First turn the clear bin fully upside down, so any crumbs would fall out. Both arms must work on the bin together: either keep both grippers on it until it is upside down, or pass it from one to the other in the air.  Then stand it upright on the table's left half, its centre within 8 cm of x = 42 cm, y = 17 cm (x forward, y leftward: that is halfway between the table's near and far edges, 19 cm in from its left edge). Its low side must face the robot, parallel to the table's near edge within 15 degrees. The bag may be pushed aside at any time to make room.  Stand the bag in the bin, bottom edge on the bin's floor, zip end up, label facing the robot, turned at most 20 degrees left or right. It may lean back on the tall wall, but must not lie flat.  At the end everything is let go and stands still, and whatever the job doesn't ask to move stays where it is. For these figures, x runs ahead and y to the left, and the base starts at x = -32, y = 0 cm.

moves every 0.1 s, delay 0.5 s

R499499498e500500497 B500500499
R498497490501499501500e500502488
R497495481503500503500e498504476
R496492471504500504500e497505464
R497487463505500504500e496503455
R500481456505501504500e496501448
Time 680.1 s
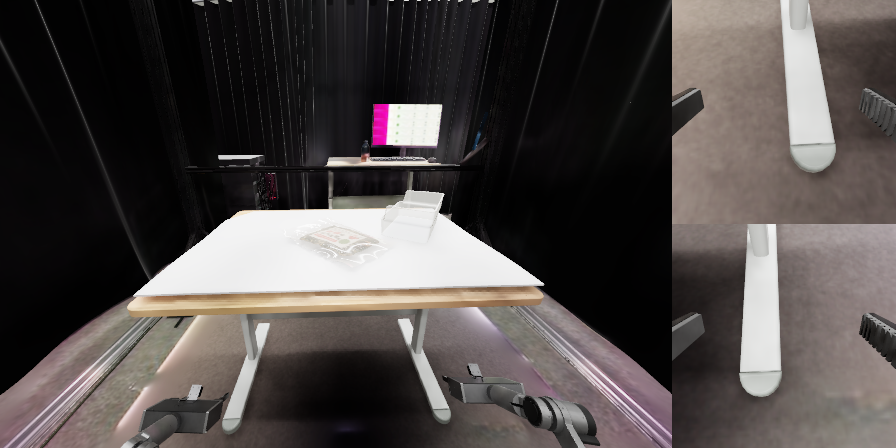C521 R594685378499570571600501500092e600640251 L396690367498565576600503500092e393642237 E500521

R503474451506501503500e495496442
R505468447507502502500e495491437
R507463444507502501500e494485435
R507457444506501499500e494479436
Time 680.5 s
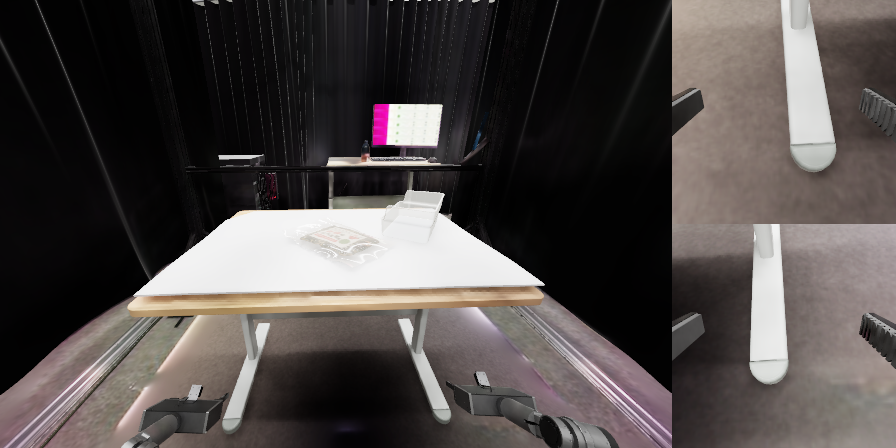C521 R594681369497566575600506499092e599641241 L396690367498565576600503500092e393642237 E500521

R506453445506501498500e495474439
R503451448506500496500e495469442
R499451454505499495500e495467449
R495453460504498495500e496467457
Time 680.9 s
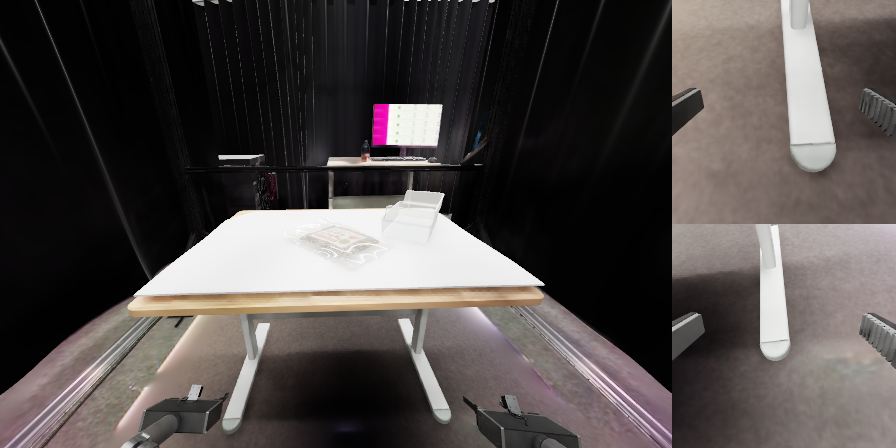C521 R596669349496558581599511497092e597639217 L396690367498565576600503500092e393642237 E500521

R492458466503497495500e497469464
R491466474502497495500e498473472
R492475482501497496500e498479481
R494485489500498498500e499487489
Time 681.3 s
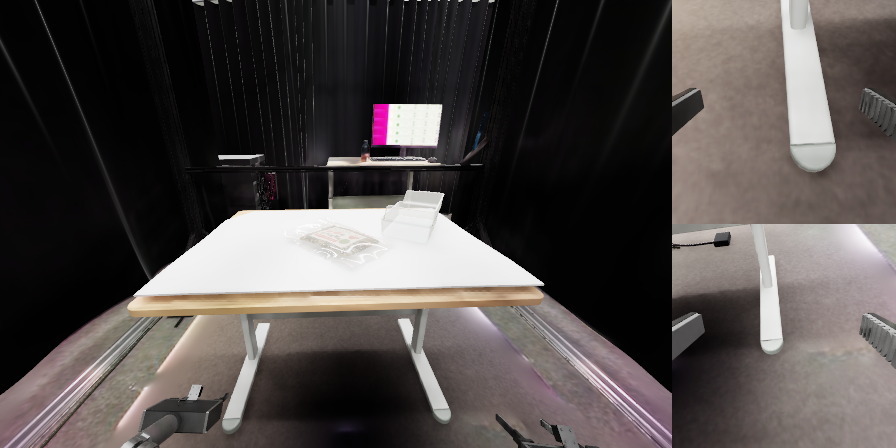C521 R599648327500550587600508496092e594628192 L396690367498565576600503500092e393642237 E500521

R496495495e500494495
R497499499
R498500500
R498500499
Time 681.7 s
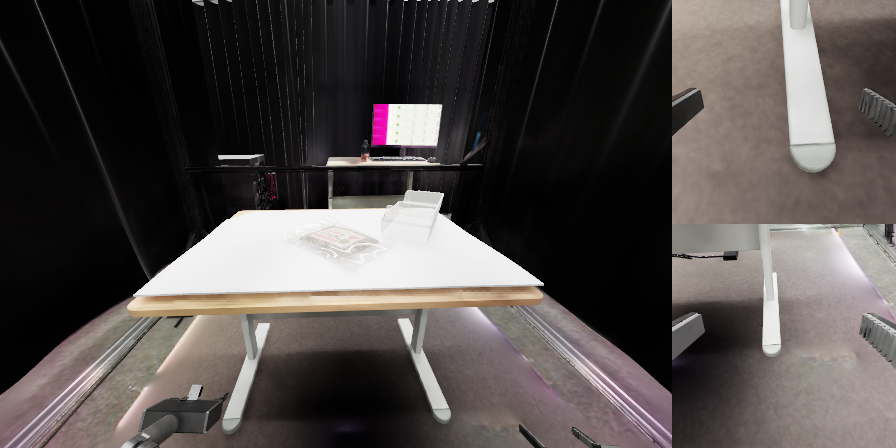C521 R597631315500546589600502499092e593617178 L396690367498565576600503500092e393642237 E500521

R498499499
R498499500
hold
hold
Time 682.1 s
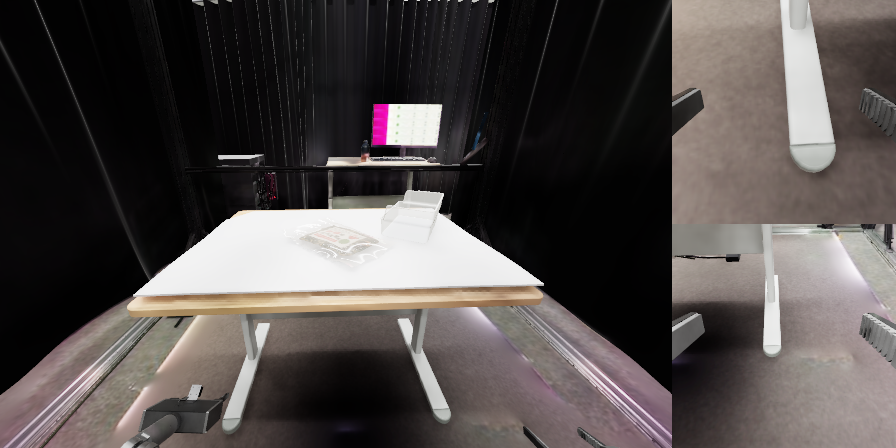C521 R596628313500545589600500500092e593614176 L396690367498565576600503500092e393642237 E500521

hold
R500494500 L500496496499500499500
R500488500 L500492491498500498500
R500486500 L499491489497500498500
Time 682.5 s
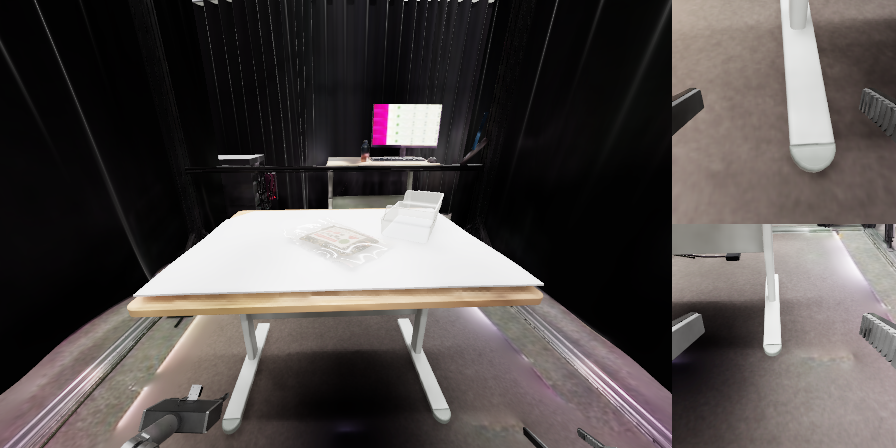C521 R596629313500546589600500500092e593614176 L396690367498565576600503500092e393642237 E500521

R500491500 L499495493
R500491500 L500494494499500499500
R500488500 L500492491498501498500
R500484500 L499489490497501497500
R500485500 L499489490497500498500
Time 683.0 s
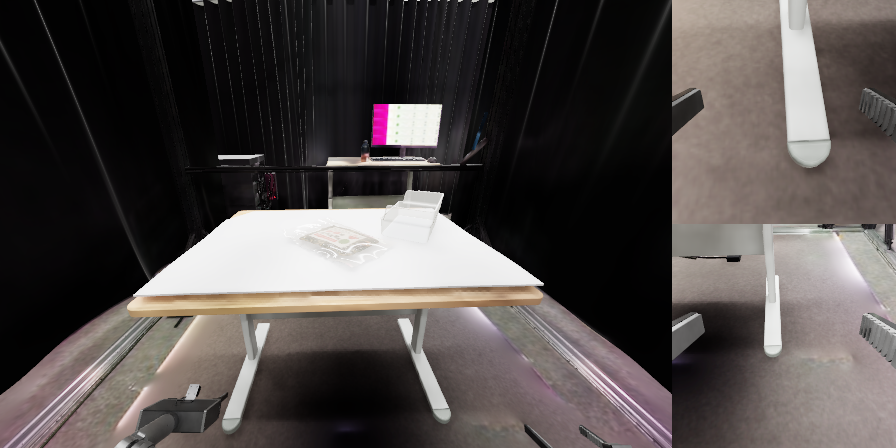C521 R595626313500546589600500500092e593616177 L396688365499566575600500500092e392641236 E500521

R500485500 L500489490497500498494
R500484500 L500489490498500498494
R500484500 L499489489498500498500
R500485500 L499490489497500498500
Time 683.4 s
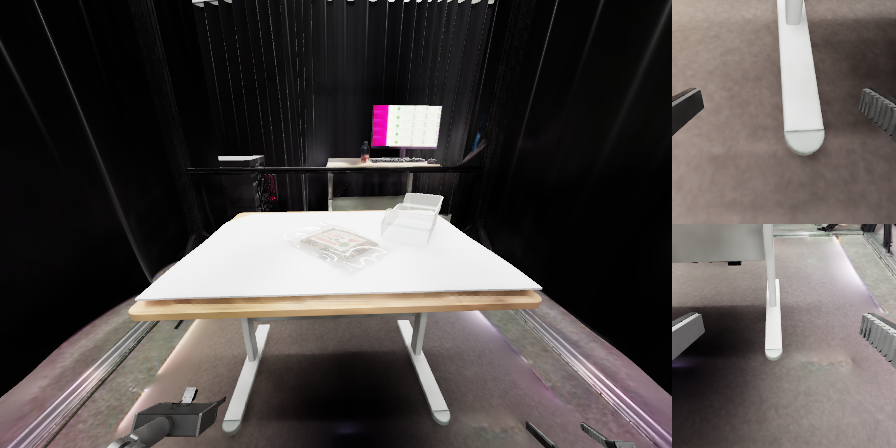C520 R603624316500546589600501500092e599617182 L404687366502569573600498499092e397641239 E500521

R500485500 L499490490497500498500
R500485500 L499489490497500498500
R500485500 L499489490498501498500
R500485500e493486500 L499489490498501498500
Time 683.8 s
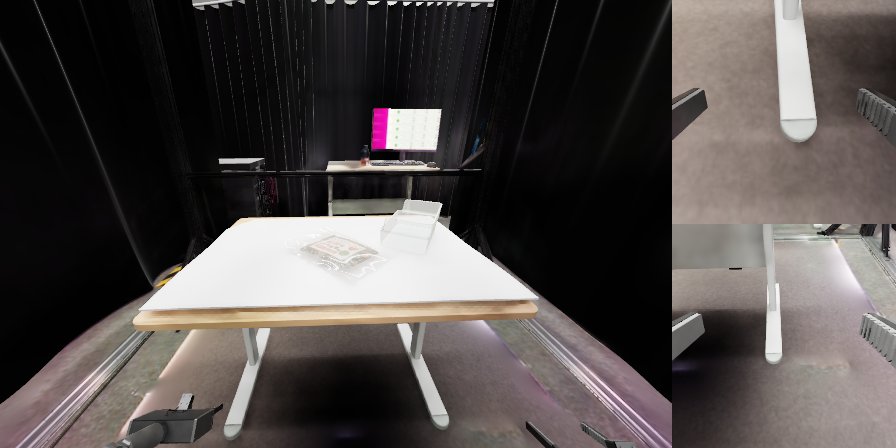C521 R601623315501546589600500499092e596616181 L403689362505571570600495498088e392640238 E500521

R500484500e492486500 L499489489497500498495
R500484500 L500489490497500498495
R500484500 L500489490497500497500
R499485500 L499489490498500497500
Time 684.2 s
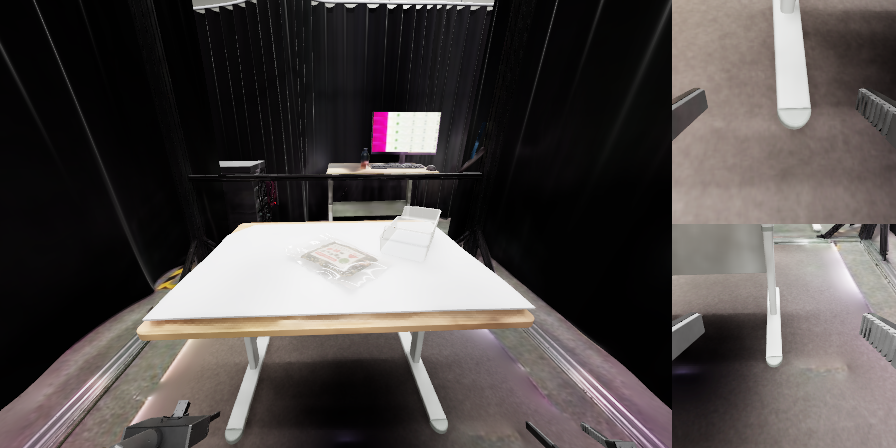C520 R599622314501546589600500499092e594615180 L400690357507574567600492498088e388638235 E500521

R499485500 L499489490498500498500
R500485500 L499490489497500498500
R500485500 L499489489497500498500
R500485500 L499489490497500498500
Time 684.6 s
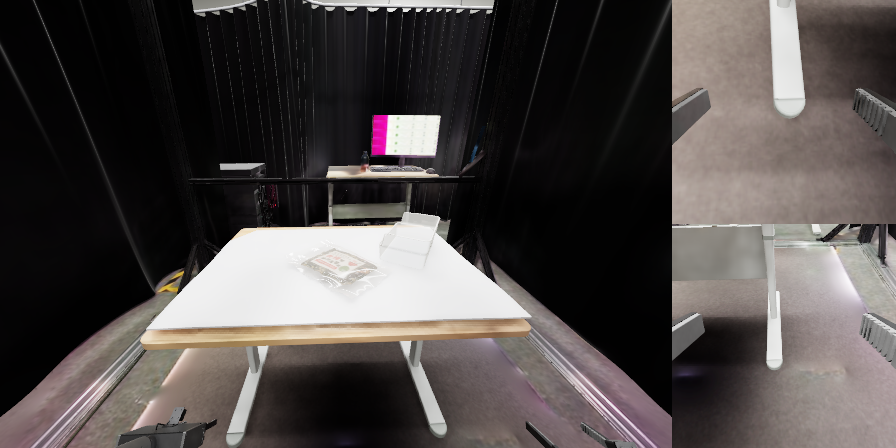C520 R601621317500546589600500500092e596615183 L402691353510576564599488499084e388637233 E500521

R500484500 L499489490498501498495
R500484500 L499489490498501498495
R500485500e494487500 L500489489497500498500
R500485500e493487500 L500489489497500498500
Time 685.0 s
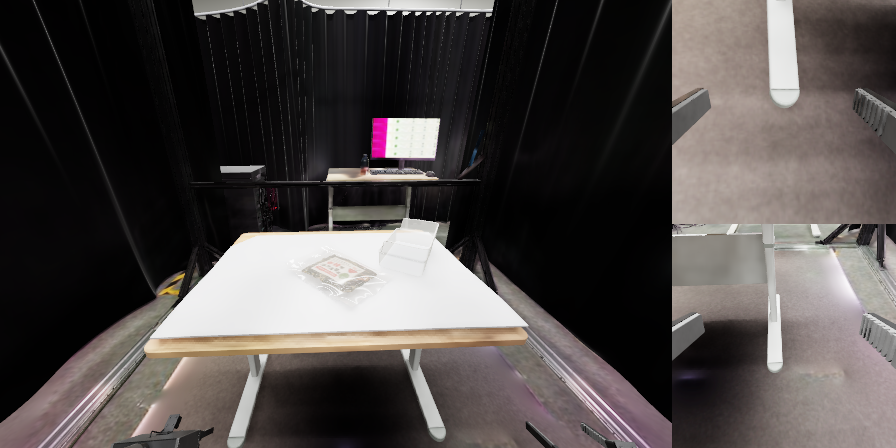C521 R598624315501546589600501499092e592617181 L399695349513578561599485499084e382638230 E500521

R500485500 L499489489497500498500
R500484500 L499489490498500498500
R500484500 L499489490498500498500
R500485500 L499489490497500498500
